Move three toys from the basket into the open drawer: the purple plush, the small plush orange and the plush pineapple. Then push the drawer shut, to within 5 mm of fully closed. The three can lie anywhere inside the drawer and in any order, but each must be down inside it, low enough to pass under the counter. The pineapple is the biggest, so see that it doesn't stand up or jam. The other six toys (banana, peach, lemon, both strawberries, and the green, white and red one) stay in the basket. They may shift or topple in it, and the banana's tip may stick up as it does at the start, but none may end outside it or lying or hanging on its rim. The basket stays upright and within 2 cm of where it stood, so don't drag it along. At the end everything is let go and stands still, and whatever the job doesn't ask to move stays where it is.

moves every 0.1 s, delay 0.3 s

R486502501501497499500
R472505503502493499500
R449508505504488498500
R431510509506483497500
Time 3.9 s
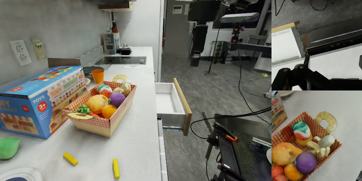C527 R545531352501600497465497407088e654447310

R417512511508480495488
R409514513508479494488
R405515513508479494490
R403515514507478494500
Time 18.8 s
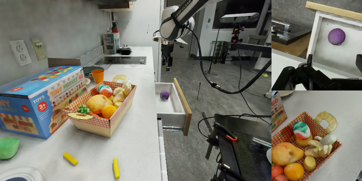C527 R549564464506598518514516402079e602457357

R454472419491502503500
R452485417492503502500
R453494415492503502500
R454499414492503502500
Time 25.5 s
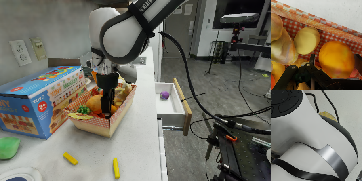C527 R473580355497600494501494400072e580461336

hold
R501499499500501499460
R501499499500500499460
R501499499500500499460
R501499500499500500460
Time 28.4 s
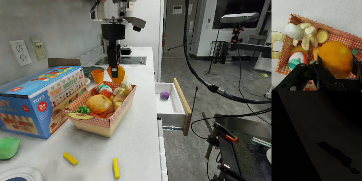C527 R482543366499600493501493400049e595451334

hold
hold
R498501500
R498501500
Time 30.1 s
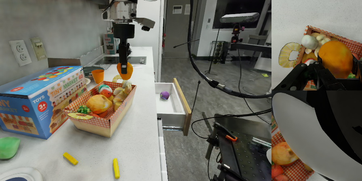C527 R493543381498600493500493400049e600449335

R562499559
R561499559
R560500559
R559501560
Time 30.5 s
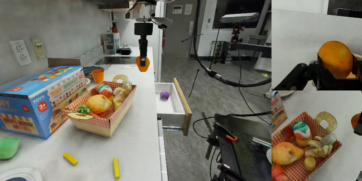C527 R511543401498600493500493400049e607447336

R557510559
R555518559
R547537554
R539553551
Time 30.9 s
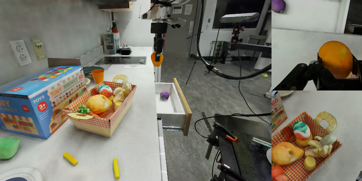C527 R530543421498600494500494400049e611447339

R526572539
R516583530
R506590519
R500592512
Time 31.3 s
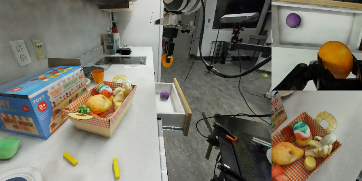C527 R545554436497600494500494400049e609449345

R498592507
R497591505
R496589504
R496586503
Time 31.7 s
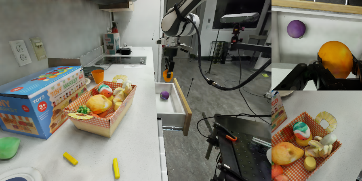C527 R547581440498600494500494400049e602456355

R496574503
R496562503
R495547504
R493537505
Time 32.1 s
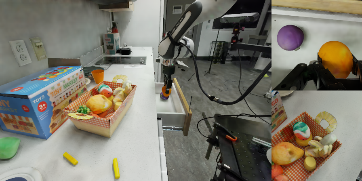C527 R548606440499600494500494400049e594465363

R493524504
R493515504
R493508503
R493504502
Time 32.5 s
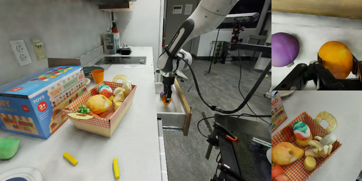C527 R549619439499600494500494400049e590472368

R494503502
R494503502
R494503501499499501523
R495503501499499501523
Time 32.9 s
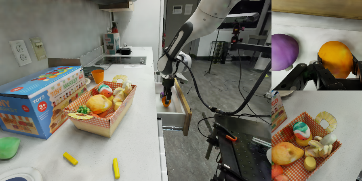C527 R549620439499600494500494400049e590473369

R494503501499499501523
R495503501499500501516
R497503502499500501507
R499503502
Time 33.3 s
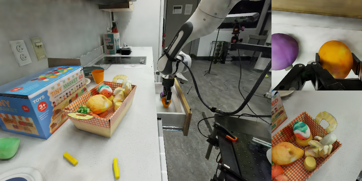C527 R548620439499600494500494400065e590473369

R500502501
hold
hold
R499499498
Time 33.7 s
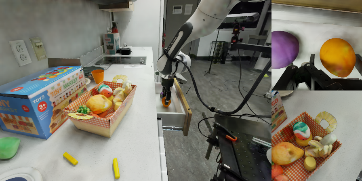C527 R547621440498600493500494400072e590474370

R500499498
R500499498
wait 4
R501483498
R502466498
R503439497
R505417495
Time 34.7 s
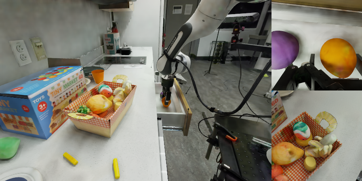C527 R547621440498600493500493400072e591473370

R507402494502498500500
R510397492503496500500
R511397489504495500500
R511401487504494500500
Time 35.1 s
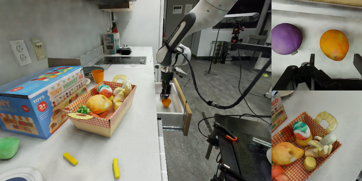C527 R545603441496600492502492400072e595466364

R505406481505493500500
R498410476505493500500
R484422464506492501500
R472432455506491501500
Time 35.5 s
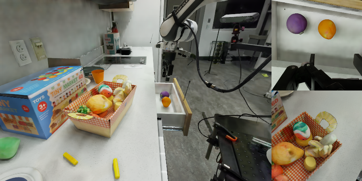C527 R544573440493600494508495400072e605454353

R459452445506492501500
R451468438506493501500
R446486436505494500500
R444496437505495500500
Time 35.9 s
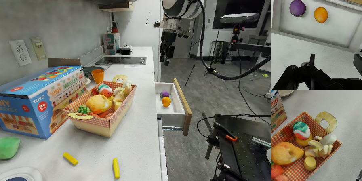C527 R534549430490599498519500402072e611448342

R443502440506496500512
R441504443507496501512
R439504444507496502511
R437504445507496503500
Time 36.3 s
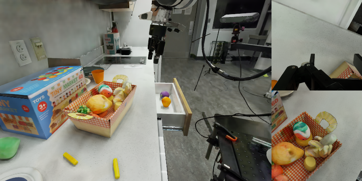C527 R515545409488599498528501404073e611446335

R435505447507496503500
R432504448507496503500
R429504449506496503500
R426504449506496503500
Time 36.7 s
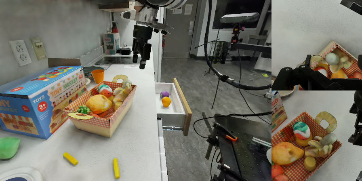C527 R497545388486599501535506407084e607447333

R426513453506496504500
R426521457506496504500
R441531473505499503500
R455537487504501502500
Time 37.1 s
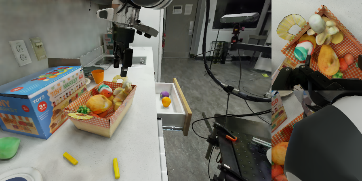C527 R478545369483599503542510410084e600449332

R471528500503502502500
R482517507503502502500
R488506508503503502500
R491499507503503502500
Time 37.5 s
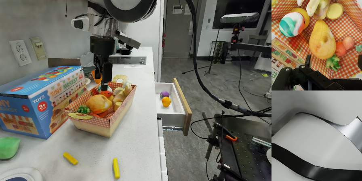C527 R466554360482598504545512411084e591454333

R493498507503503502500
R494499506503502502500
R496501505502502501500
R497502503
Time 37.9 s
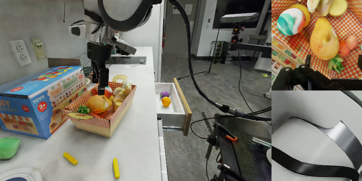C527 R464555361482598504544512411084e588455334

R498503502
R498502501
hold
hold
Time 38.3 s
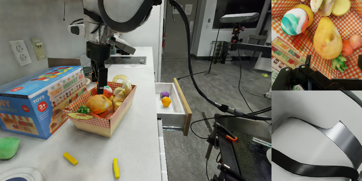C527 R463555362481598506543514411084e587456334

hold
hold
hold
hold
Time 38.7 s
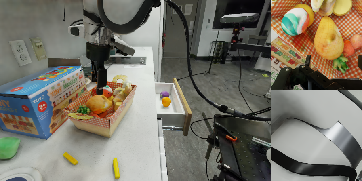C527 R462555362481598507542514411084e586456334

R497515501
R493530503501499500500
R490540504
R489544504
R491539503
R492532503
R493525503
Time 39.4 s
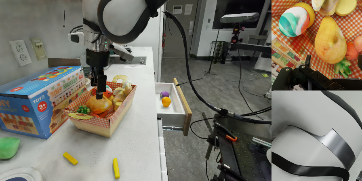C527 R461564363481598507543515411084e583459335

R495522502
R496515502
R497508501
R498502501
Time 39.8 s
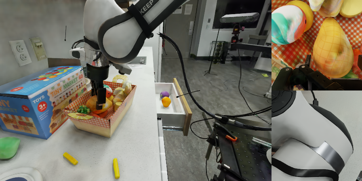C527 R459574363481598507544515411084e579463337

hold
hold
hold
hold
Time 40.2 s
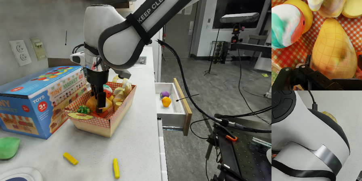C527 R459576363481598507544515411084e577464338

hold
R501500500500500500460
R501499500500500500460
R501499500500500500460
R501499500500500500460
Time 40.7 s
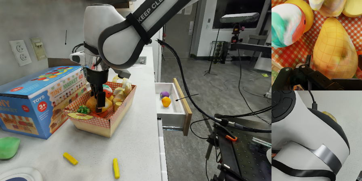C527 R458576364481598507543515411082e577464338

R501499500500500500460
R501499500500500500460
R501499500500500500460
R505486499500500500460
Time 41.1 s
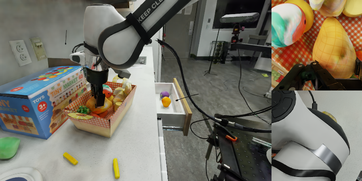C527 R458576364481598507543515411056e578464338

R508473497
R515449495
R522430493
R536420496
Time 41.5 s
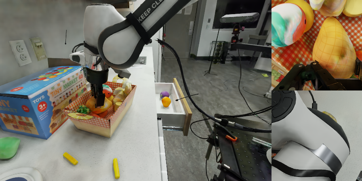C527 R458574364480598508543516411056e579462337

R547418499497499498490
R551440506497498497490
R550463512496497497490
R538486507497496497490
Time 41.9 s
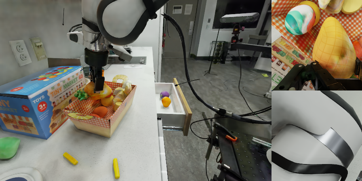C527 R461553365479597510541518411056e587456334

R525500501497496497490
R515505494497496498490
R510505491496497498490
R508503492497497499490
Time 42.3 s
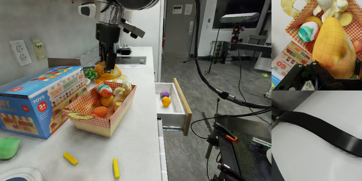C527 R471543370480598510542517411056e596451332

R507501492497497499490
R507500494497497499490
R506498496
R504498498
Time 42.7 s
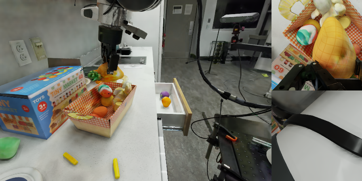C527 R472544369481598508543516411056e597450332

R503498500
hold
hold
hold
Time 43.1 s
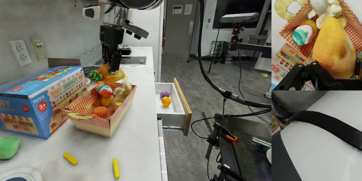C527 R474544368481598506545514412056e598450332

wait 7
R512501510
R526501520500499499490
R549500534
R566498544500498499490
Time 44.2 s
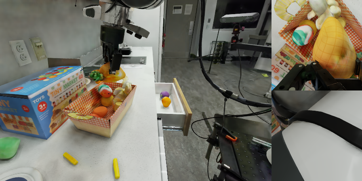C527 R474544368482598506545513412056e599449332

R579497550500497499490
R584496551500497499490
R586496549500497499490
R585497547500497498490
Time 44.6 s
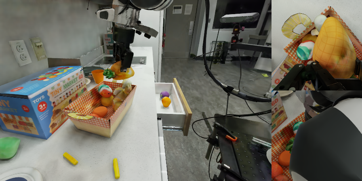C527 R488545380484599504546511412056e605447331

R583501546499496498490
R581506545499496498490
R574521544499496499490
R568535542499496499490
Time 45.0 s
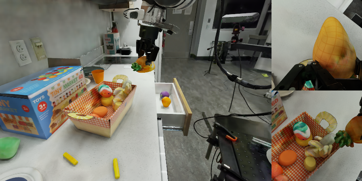C527 R513545398486599503549510413056e616444330

R553556535499497499490
R538572530
R519587521
R507596516
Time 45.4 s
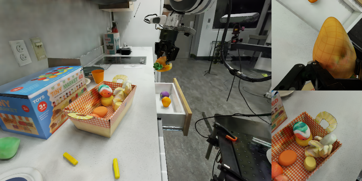C527 R536552411489599500552506415056e619444331

R499600511
R497601510
R495599509
R494597509
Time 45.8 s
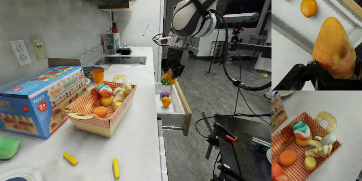C527 R542578414488599499552505415056e612447339

R494584509
R494571511
R493555512503499501490
R492543512503499502490
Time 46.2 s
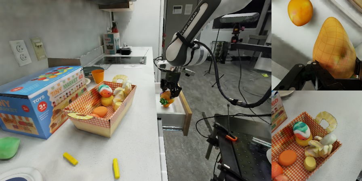C527 R543606413489599499552505415056e599456351

R493528511503499502490
R494516509
R494507509
R494503508
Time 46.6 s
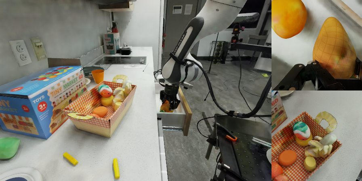C527 R543620413489599499552505415055e592464360

R494501507
R495502507
R496502506502500501529
R496502506502500501529
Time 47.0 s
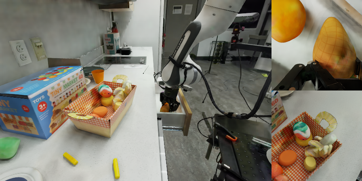C527 R543622414489599499552505415055e591466362

R496502506502500501529
R496502506502499501521
R496502506502499501512
R497502506
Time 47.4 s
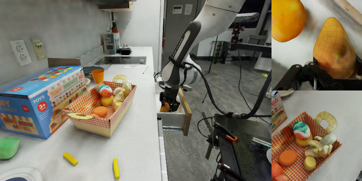C527 R543622414489599499552505415072e591466362

R498503505
R498503503
R499502502
hold
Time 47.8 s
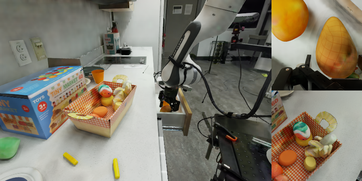C527 R543622415488599501553507415084e591466362

hold
hold
hold
hold
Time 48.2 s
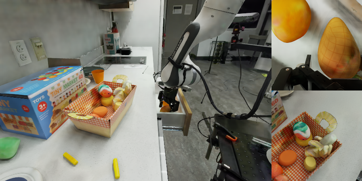C527 R542622415488599501553507415084e591466362

R502484498
R503469497
R506443496500503500500
R510421492499507499500
R521407487497515499500
R531402482496521499500
R555424477494527501500
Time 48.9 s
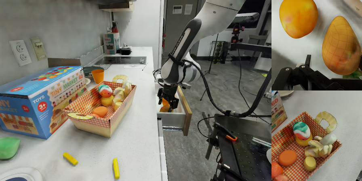C527 R541614418486599503551509415084e595461358

R576447475493531502500
R592474474493533503500
R597491474493533504500
R580514477493530505500
